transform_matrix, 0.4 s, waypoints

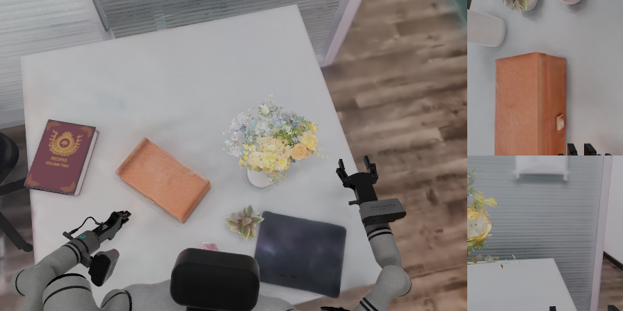R 426 -335 211, 94 23 -25, 24 -97 2, 64. L 234 273 95, 62 -33 -71, -63 33 -70, 15. Camera 32 -36 1234, 35 2 -94, 11 -99 2
right matrix: 0.242 0.240 0.940 0.426 0.083 -0.970 0.227 -0.335 0.967 0.023 -0.255 0.211; gripper: 0.064
left matrix: -0.470 -0.628 0.620 0.234 -0.883 0.330 -0.334 0.273 0.005 -0.705 -0.710 0.095; gripper: 0.015

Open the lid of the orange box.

left matrix: -0.471 -0.588 0.657 0.252 -0.882 0.312 -0.353 0.262 0.002 -0.746 -0.666 0.082; gripper: 0.014
